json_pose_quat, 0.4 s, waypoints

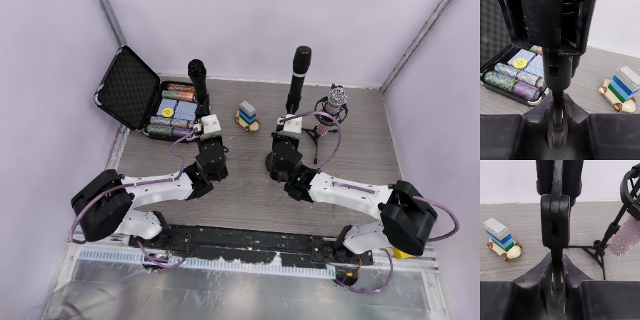R 325 -91 229, 99 -15 -4, -15 -99 7, 12. L 316 170 214, 94 33 -1, 33 -94 3, 11. Camera -165 33 912, 47 2 -88, 7 -100 1
{"right": {"position": [0.325, -0.091, 0.229], "rotation": [0.076, 0.719, -0.029, 0.690], "gripper": 0.012}, "left": {"position": [0.316, 0.170, 0.214], "rotation": [0.110, -0.698, -0.130, -0.696], "gripper": 0.011}}

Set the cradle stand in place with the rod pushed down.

{"right": {"position": [0.321, -0.097, 0.197], "rotation": [0.113, 0.739, 0.014, 0.664], "gripper": 0.000}, "left": {"position": [0.312, 0.175, 0.184], "rotation": [0.158, -0.723, -0.083, -0.667], "gripper": 0.000}}
